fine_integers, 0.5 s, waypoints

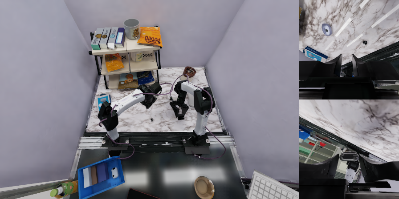R 195 -197 81, -57 18 -80, 29 -87 -40, 69. L 244 71 154, 28 -4 -96, -65 -74 -16, 31. Camera -166 47 964, 49 0 -87, -1 -100 0
19500,-19682,8074,-26541,-5741,7907,6867,24425,7057,15395,-28396,11064,-4369,3129

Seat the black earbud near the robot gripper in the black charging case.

19113,-19032,8333,-26105,-5560,7862,2746,24338,6552,15731,-28658,11217,-4633,3086
